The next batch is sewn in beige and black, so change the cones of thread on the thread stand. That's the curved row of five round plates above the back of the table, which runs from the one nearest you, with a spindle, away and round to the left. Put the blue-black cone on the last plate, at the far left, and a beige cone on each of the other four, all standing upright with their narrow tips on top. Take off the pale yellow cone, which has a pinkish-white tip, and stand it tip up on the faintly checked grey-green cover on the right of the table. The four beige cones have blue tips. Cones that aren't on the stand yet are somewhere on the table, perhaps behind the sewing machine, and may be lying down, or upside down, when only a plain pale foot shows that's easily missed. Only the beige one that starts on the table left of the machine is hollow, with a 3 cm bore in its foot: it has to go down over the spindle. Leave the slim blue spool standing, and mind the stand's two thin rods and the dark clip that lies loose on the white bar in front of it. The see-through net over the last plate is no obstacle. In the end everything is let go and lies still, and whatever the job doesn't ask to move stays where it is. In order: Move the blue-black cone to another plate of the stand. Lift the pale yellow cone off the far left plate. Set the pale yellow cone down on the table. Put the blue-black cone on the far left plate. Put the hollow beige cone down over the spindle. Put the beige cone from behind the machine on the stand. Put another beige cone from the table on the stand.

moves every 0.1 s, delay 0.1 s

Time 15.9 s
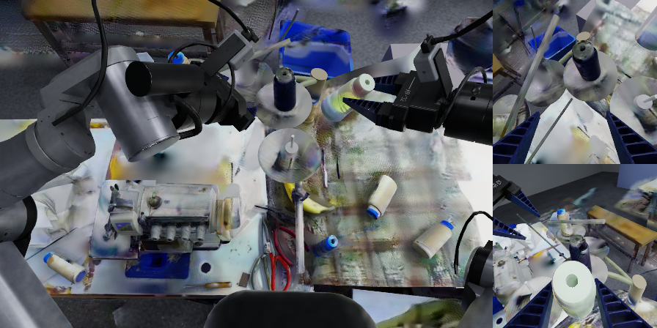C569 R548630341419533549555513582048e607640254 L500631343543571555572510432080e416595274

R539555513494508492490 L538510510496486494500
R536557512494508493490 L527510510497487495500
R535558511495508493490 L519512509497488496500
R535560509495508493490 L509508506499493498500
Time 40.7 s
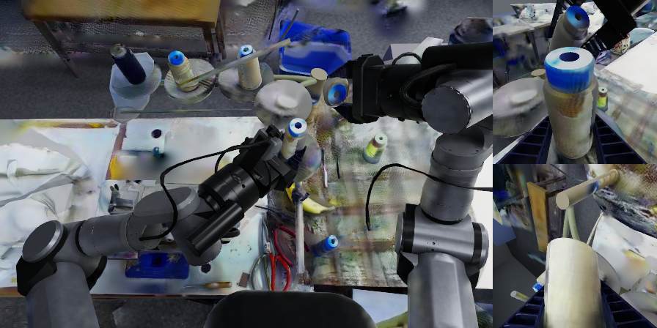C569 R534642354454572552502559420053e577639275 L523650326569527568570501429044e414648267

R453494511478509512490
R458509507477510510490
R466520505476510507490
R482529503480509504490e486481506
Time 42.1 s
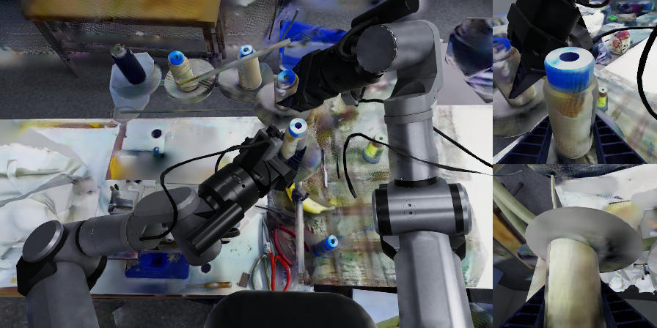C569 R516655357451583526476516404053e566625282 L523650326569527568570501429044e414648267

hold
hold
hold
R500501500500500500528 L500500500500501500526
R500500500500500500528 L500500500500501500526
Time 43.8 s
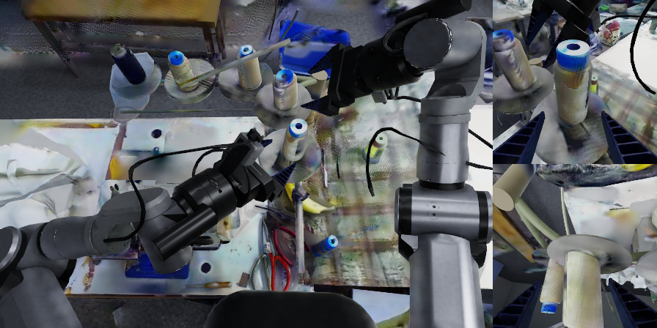C569 R532646358445578531476520405080e575622280 L514644317572536559565495424068e404635266

R501450500502503499500 L503450507e509478514
R491451489499500498500 L509453513502498498500e520488519
R494457481496500497500 L515456514504496497500
R496469480495499496500 L511467506507494498500
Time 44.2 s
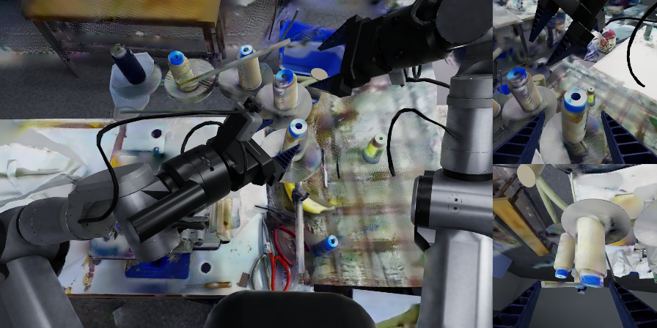C569 R531628354447580530474519405080e576611280 L517625321572533561566495425068e406626271

R498477482495499495500 L506473498509494498500
R501489490497500497500e502482497 L503488494505497499500
R502495498e506492497 L502497497
R505502501
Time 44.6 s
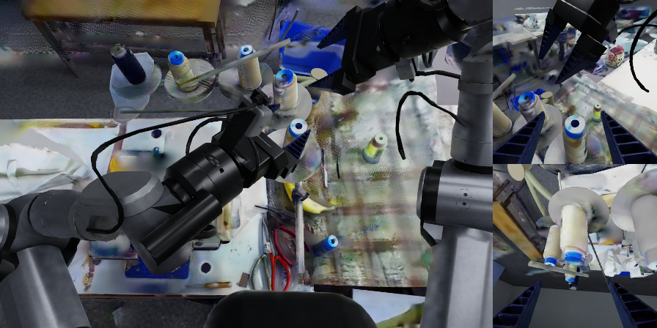C569 R530622349450583526476516404080e575603280 L518618321569527567570500428068e411624274

hold
hold
hold
hold
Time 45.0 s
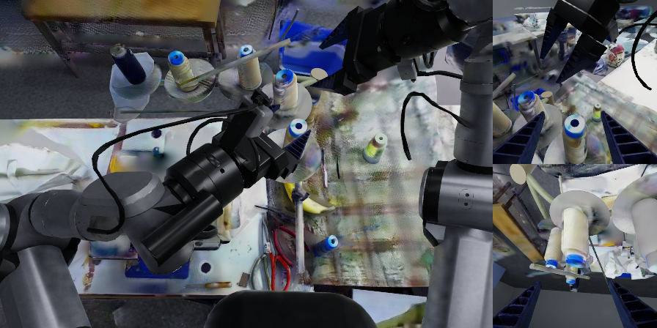C569 R530622349451583526476516404080e575603280 L518618321569527567570500429068e411624275

hold
hold
hold
hold
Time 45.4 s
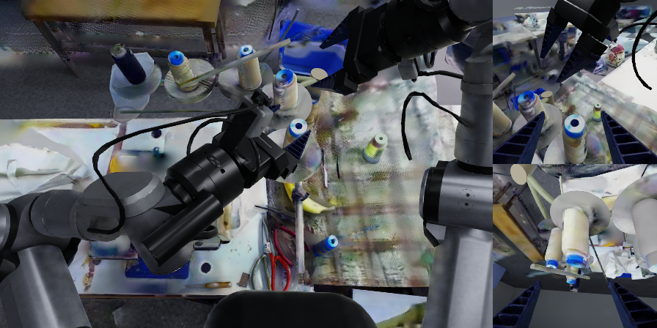C569 R530622349451583526476516404080e575603280 L518618321569527567570500429068e411624275

hold
hold
hold
hold
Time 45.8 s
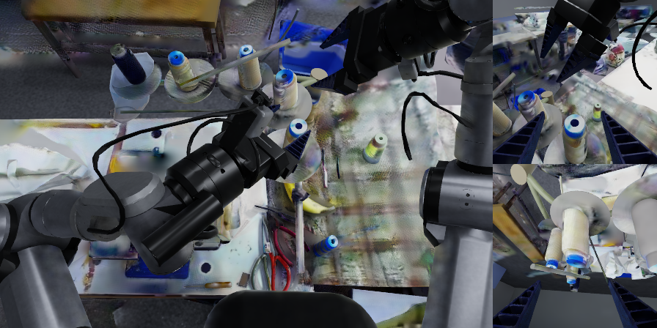C569 R530622349451583526476516404080e575603280 L518618321569527567570500429068e411624275

done
